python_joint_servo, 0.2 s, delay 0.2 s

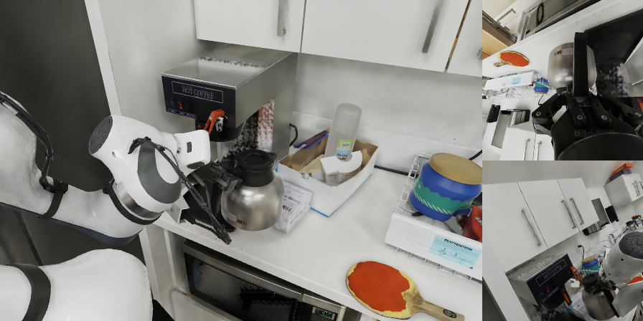R joints -38 -46 86 -162 4 185 62, 438 252 242, 77 -10 -63, 14 99 2, 26. Camera -6 -202 703, 61 58 -54, 69 -72 0
arm.servo_j([-0.655, -0.801, 1.501, -2.824, 0.071, 3.236, 1.075])
arm.gripper.move(0.026)

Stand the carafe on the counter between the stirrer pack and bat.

arm.servo_j([-0.868, -0.768, 1.511, -2.783, 0.050, 3.269, 1.009])
arm.gripper.move(0.000)
